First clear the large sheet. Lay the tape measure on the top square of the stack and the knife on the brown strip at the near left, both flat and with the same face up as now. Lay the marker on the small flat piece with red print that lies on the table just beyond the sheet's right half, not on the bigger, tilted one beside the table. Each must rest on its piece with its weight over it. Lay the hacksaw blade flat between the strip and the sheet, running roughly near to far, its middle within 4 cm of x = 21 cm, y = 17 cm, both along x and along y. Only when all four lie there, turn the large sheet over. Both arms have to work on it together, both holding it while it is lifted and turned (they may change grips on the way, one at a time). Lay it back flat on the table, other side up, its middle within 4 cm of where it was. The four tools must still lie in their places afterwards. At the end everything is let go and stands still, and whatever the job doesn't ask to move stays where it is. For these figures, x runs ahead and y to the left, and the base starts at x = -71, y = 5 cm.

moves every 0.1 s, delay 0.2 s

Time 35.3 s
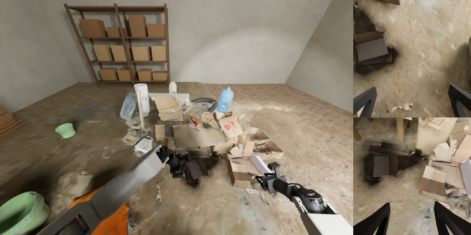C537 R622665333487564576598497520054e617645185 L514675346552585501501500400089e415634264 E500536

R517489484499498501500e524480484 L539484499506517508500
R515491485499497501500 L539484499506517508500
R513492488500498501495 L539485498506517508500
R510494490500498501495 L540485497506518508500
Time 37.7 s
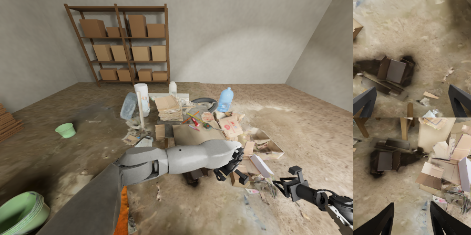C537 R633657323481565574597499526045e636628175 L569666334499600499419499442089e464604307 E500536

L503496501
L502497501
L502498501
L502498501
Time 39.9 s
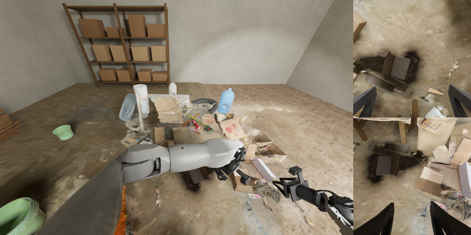C536 R631656322480564574597500526045e637626173 L569664333499600500418499443089e465600306 E500536

B520498500
B520498500
B520498500
B520499500
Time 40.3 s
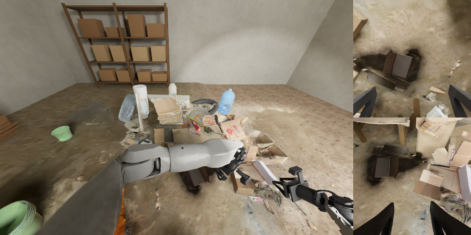C536 R631653321480564574597500526045e636623173 L569660333499600500418499443089e464597306 E500536

B521499500
B521499500
B521498500
B520498500
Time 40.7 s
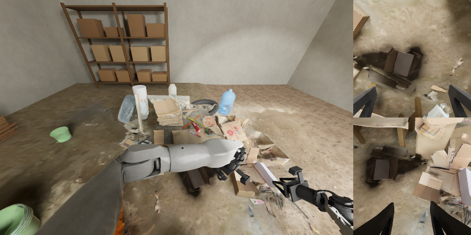C536 R629655321481564574597500525045e633625173 L566663333499600500418499443089e462599307 E500536

B520498500
B520498500
B520499500
B521499500
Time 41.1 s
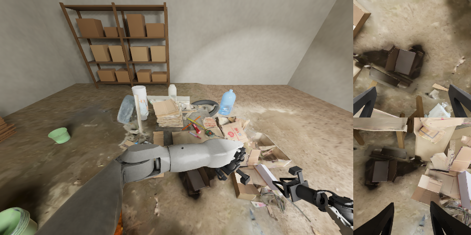C536 R630656322480564574597500526045e634626174 L567664334499600500418499443089e463600308 E500536

B521499500
B521498500
B520498500
B520498500
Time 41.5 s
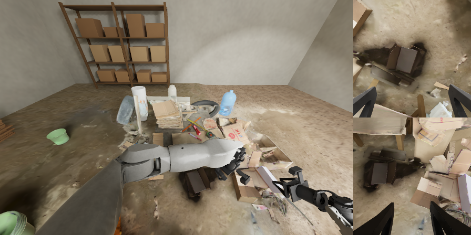C536 R634654322481564574597500525045e638623174 L571661334499600500418499443089e467598308 E500536

B520498500
B520499500
B521499500
B521499500
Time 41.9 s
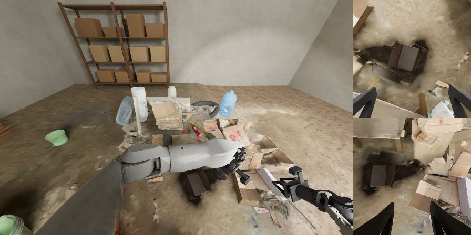C536 R628658319481564574597500525045e632628171 L565666331499600500418499443089e461602305 E500536

B521498500
B520498500
B520498500
B520498500
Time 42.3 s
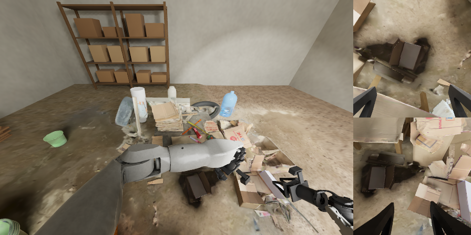C535 R631652322480564574597500526045e636622174 L568660334499600500418499443089e464596307 E500536

B520498500
B521498500
B521499500
B521499500
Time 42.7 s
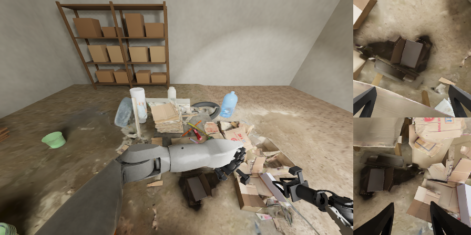C536 R632654322480564574597500526045e637624173 L570662333499600500418499443089e465598307 E500536

B520499500
B520499500
B520498500
B520498500
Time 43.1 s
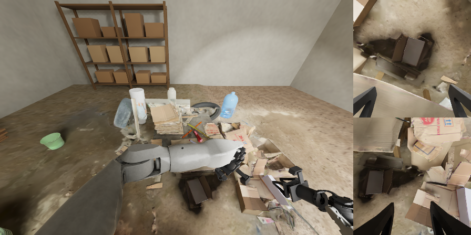C536 R631655320480564574597500526045e636625172 L569663332499600500418499443089e465599306 E500536

B520498500
B520498500
B520498500
B521498500
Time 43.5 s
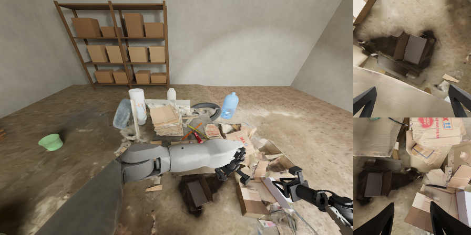C536 R629656321481564574597500525045e633626172 L567664333499600500417499444089e462600307 E500536

B521499500
B521499500
B521499500
B520499500
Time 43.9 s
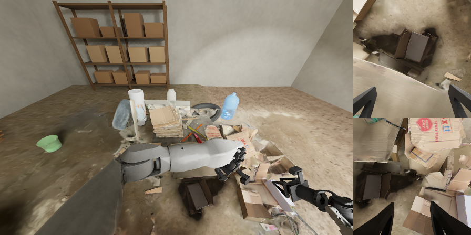C536 R635656323481564574597500525045e639626175 L572664335499600500418499443089e468600309 E500536

B520498500
B520498500
B520498500
B521498500
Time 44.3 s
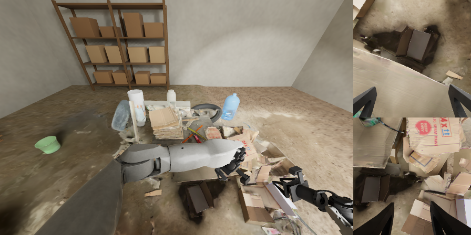C535 R633648323481564574597500525045e636618175 L570656335499600500417499444089e466592310 E500536

B521498500
B521498500
B520499500
B520499500
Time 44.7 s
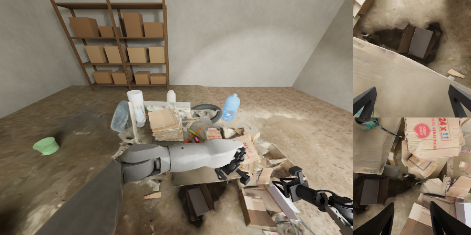C536 R631655319480564574596500527045e638625171 L569662330499600500418499442089e465599303 E500536

B520499500
B520498500
B521498500
B521498500
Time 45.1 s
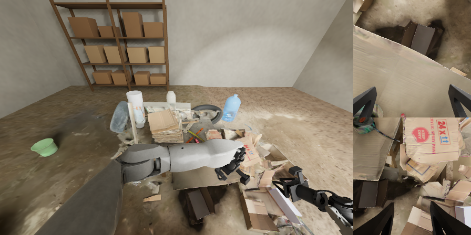C535 R632653323480564574597500525045e636623174 L569661334499600500418499443089e465597308 E500536

B521498500
B520499500
B520499500
B520499500
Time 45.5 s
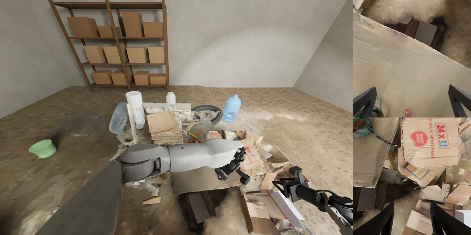C536 R630656321481564574597500525045e634626173 L568664333499600500418499443089e463600307 E500536

B520498500
B520498500
B520498500
B521498500
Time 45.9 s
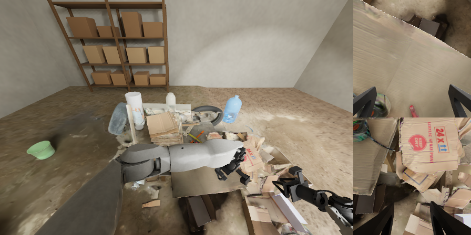C536 R631654322480564574597500526045e636624173 L569662333499600500418499443089e464598307 E500536

B521499500
B521499500
B521499500
B520498500
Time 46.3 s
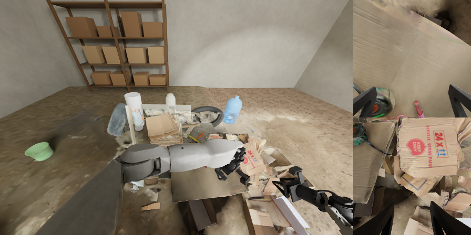C535 R630654321481564574597500524045e633624172 L568661333499600500417499444089e463598309 E500536

B520498500
B520498500
B520498500
B520499500
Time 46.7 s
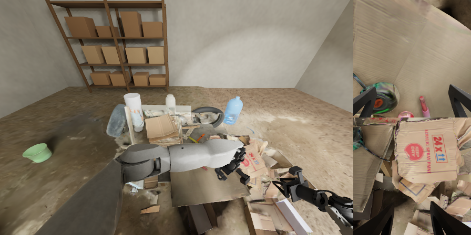C537 R631655319481564574597500525045e635625170 L569662331499600500417499444089e464599305 E500536

B520499500
B520499500
B521498500
B521498500
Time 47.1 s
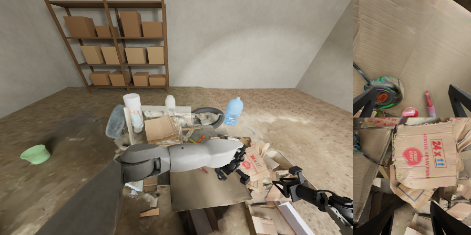C536 R628652321480564574597500526045e634622172 L566659332499600500418499443089e462596306 E500536

B521498500
B521498500
B520498500
B520498500
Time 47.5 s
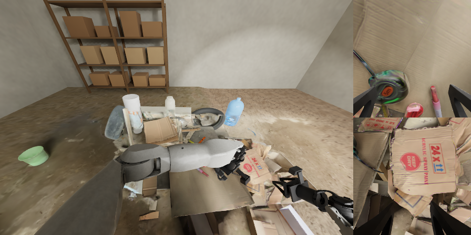C535 R632653322481564574597500525045e636623173 L570660334499600500417499444089e465597308 E500536

B520499500
B520499500
B520499500
B520499500
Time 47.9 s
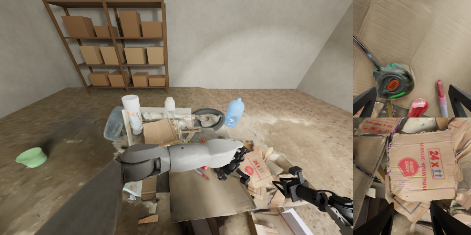C535 R630653324480564574597500526045e636623175 L568660335499600500418499443089e464597309 E500536

B521498500
B521498500
B521498500
B521498500
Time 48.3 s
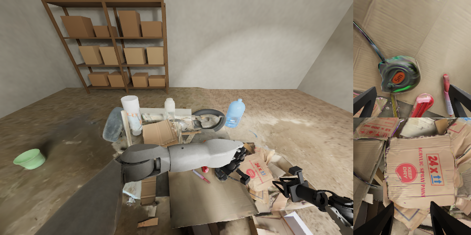C536 R632652321481564574597500525045e637622173 L570660333499600500417499444089e465596308 E500536

B520498500
B520498500
B520499500
B520499500
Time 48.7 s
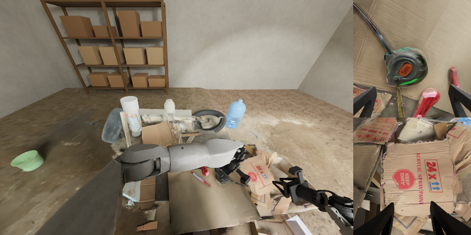C536 R630655322480564574597500525045e635624174 L568662334499600500418499443089e464599308 E500536

B520499500
B516499500
B511499500
B506499500
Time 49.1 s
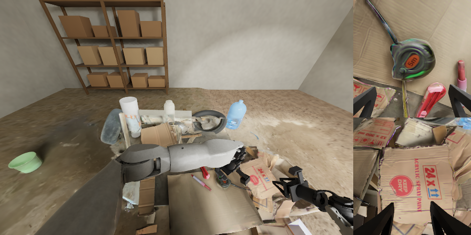C536 R629655321481564574597500525045e633625172 L567663333499600500417499444089e462599307 E500536

hold
hold
hold
L501505496
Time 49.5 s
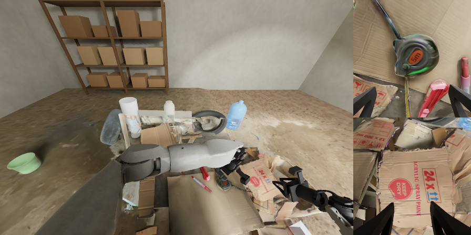C536 R631655321481564574597500525045e635625172 L568662333499600500417499444089e464599307 E500536

L502511492
L502520487
L502526485500501501500
L501528484
L502522489
L501517496
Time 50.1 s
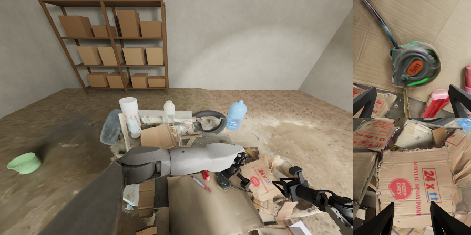C536 R631655321481564574597500525045e635625172 L569668329499600501417500444089e464601306 E500536

L500514500
L499512500
L500511498e501513492
L500509497e501513492
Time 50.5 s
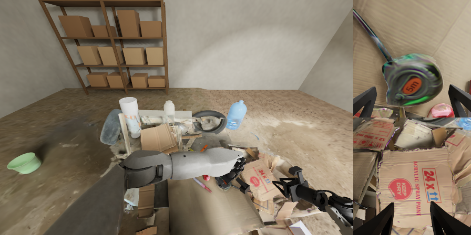C536 R631655321481564574597500525045e635625172 L570674328499600500417500444089e465605304 E500536

L500511494
L500510496
L500506498
L500505499
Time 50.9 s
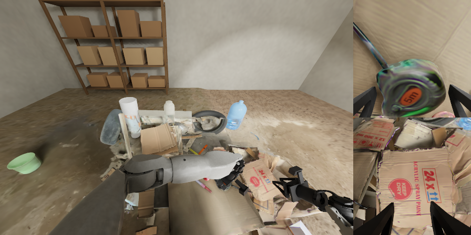C536 R631655321481564574597500525045e635625172 L569678328499600501417500444089e466608302 E500536

L500505498
L500504498500500500460
L500502498500500500460
L500502498500500500460e500505496
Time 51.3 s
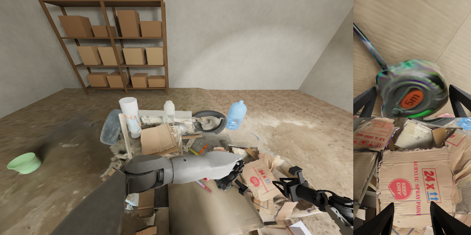C536 R631655321481564574597500525045e635625172 L570678328499600501417500444083e466608301 E500536

L500502499500500500460e500505496
L500504498500500500460
L500502499
hold
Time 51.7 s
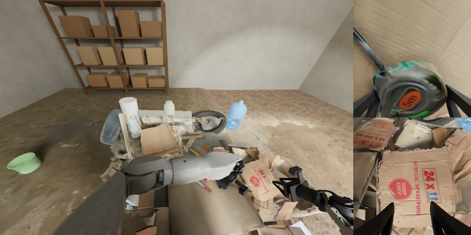C536 R631655321481564574597500525045e635625172 L570679328499600501417500444078e466609301 E500536

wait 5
L500495499
L500490499
L500477500
L499465502
L497451506
L497441512
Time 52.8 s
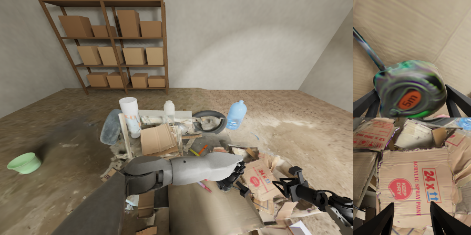C536 R631655321481564574597500525045e635625172 L570676325499600500416499445078e465609301 E500536

L495439512
L494441510e490458521
L494443509501501499490e489454522
L493438512
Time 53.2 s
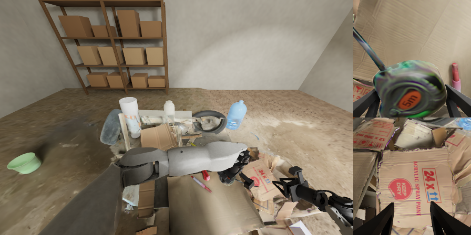C536 R631655321481564574597500525045e635625172 L569657327500600499417499445078e463600306 E500536

L488439516503500500490
L484443514e483453515
L475452516502500500490e475451514
L468452522503500500490e468451511
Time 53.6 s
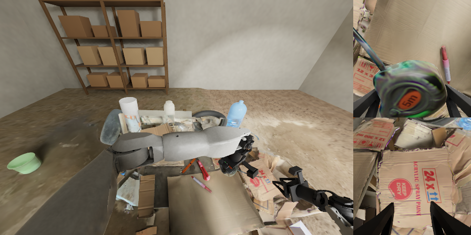C536 R631655321481564574597500525045e635625172 L566638329501600500416500446078e458586312 E500536

L464462526503500500490
L464473525
L471483518e473474501
L470490515501500500490e472475499
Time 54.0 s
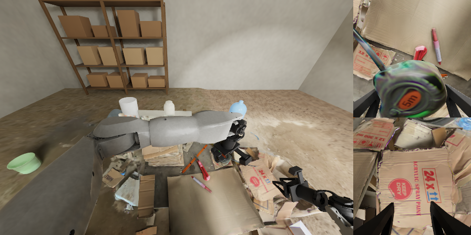C536 R631655321481564574597500525045e635625172 L555624336501600502416502446078e448572316 E500536

L467487520
L472485519
L468491520
L466494519e473488494
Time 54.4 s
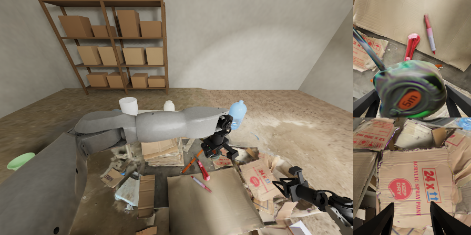C536 R631655321481564574597500525045e635625172 L544622341501600502415502447078e438567315 E500536

L471494517e476487495
L469491519502500499490
L467492520
L470493517
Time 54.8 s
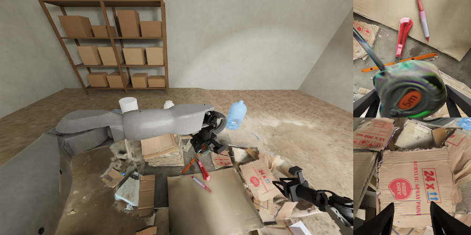C536 R631655321481564574597500525045e635625172 L533623347501600502416502447078e429564313 E500536

L468493518
L467493519
L471493518
L469493519
